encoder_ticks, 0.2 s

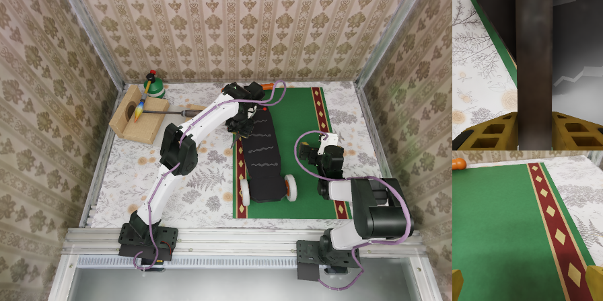R joints 5 89 20 43 5 4, 377 -287 82, 90 -2 -43, -2 -100 -1, 93. L joints -37 138 134 -80 -3 -19, 394 16 108, 12 -3 -99, -30 -95 -1, 21. Camera -149 -9 938, 48 7 -87, 10 -99 -3
2105,3055,2280,2535,2109,2088,93,1624,3613,3569,1143,2018,1829,21

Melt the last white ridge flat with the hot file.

2105,3055,2280,2535,2109,2088,93,1635,3558,3564,1148,1999,1785,0
